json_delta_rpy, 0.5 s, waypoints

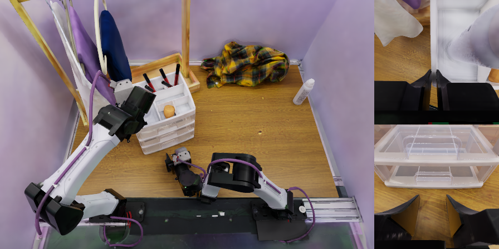R 233 96 30, 93 37 -5, 37 -93 2, 49. L 265 229 242, 66 26 -70, 36 -93 0, 8. Camera -160 45 958, 50 -1 -87, -1 -100 0

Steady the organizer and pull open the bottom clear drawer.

{"right": {"position": {"x": 19.3, "y": 7.0, "z": 0.7}, "rotation": {"roll": 0.2, "pitch": 0.4, "yaw": 0.7}, "grip": 0.59}, "left": {"position": {"x": -1.4, "y": -1.4, "z": -2.8}, "rotation": {"roll": -0.2, "pitch": 0.5, "yaw": 0.1}, "grip": 0.00}}
